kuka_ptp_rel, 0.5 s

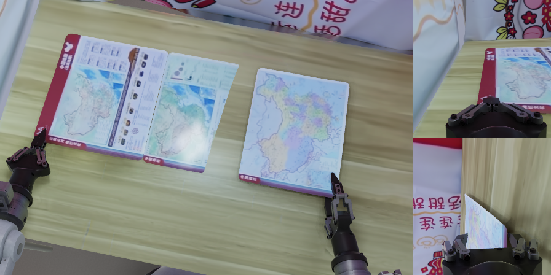R joints -99 39 22 124 129 16 1, 412 -234 38, 89 22 -40, -39 -10 -92, 74. L joints 102 -60 -49 -113 -35 14 -2, 417 423 8, 90 6 -43, 6 -100 -1, 0. Camera 175 -6 1110, 26 5 -96, 19 -98 0

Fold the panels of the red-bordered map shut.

R: PTP_REL {A1 -1.75, A2 1.13, A3 -0.59, A4 -1.63, A5 -4.26, A6 -0.36, A7 -7.88}
R: GRIP(59.9)
L: PTP_REL {A1 0.07, A2 -0.02, A3 -0.03, A4 -0.03, A5 0.00, A6 -0.03, A7 0.01}
